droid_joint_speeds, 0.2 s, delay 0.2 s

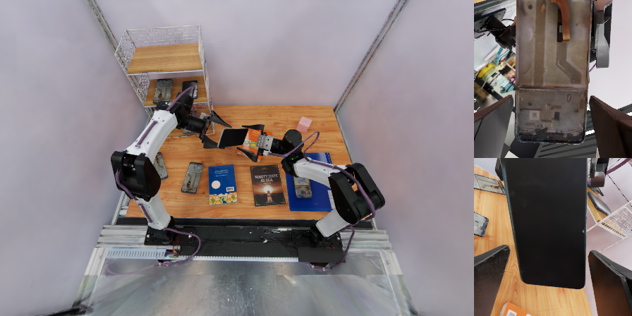R joints 27 93 46 55 -52 -32, 341 3 256, 18 98 9, 75 -20 63, 84. L joints -11 105 98 -67 67 -55, 315 71 300, -7 -93 -37, 59 -34 73, 76. Camera -114 11 864, 51 2 -86, 2 -100 -1

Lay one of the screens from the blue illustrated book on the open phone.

[0.05, 0.08, -0.12, 0.28, 0.14, -0.17, 0.00, 0.00, 0.00, 0.00, -0.01, 0.00, 0.00, 0.27]
